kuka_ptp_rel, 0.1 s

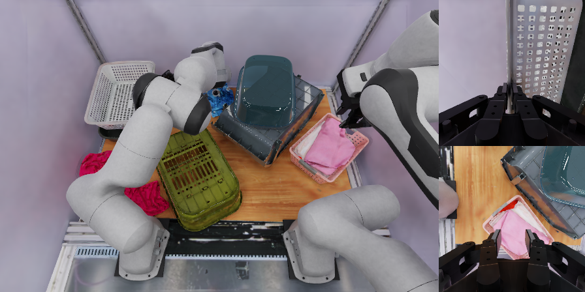R joints 17 -68 -16 -153 -13 95 -130, 256 -331 404, 16 6 -98, 98 7 17, 34. L joints -35 55 17 -80 53 72 -90, 590 310 191, -22 98 0, 0 0 -100, 5. Camera -161 10 953, 50 2 -86, 1 -100 -1

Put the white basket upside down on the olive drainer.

R: GRIP(33.8)
L: PTP_REL {A1 -0.15, A2 0.08, A3 0.19, A4 0.07, A5 -0.16, A6 0.03, A7 0.09}
L: GRIP(0.0)
